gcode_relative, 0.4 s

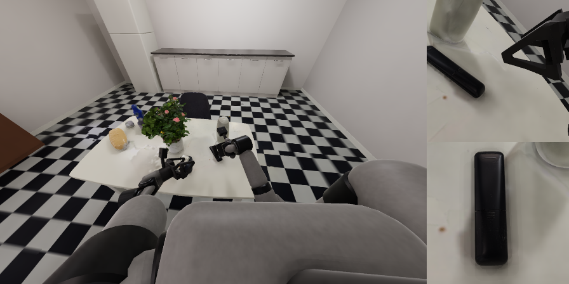R 513 19 125, 59 26 -77, 42 -91 1, 90. L 400 192 160, 70 -70 -17, -56 -67 48, 89. Base. Camera 63 59 637, 70 1 -71, 2 -100 0

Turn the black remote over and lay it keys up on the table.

T1 G91 G1 X0.0 Y0.0 Z0.0 A0.0 B0.0 C0.0 S89.4
M100 (base) 13.0 0.0 -0.1
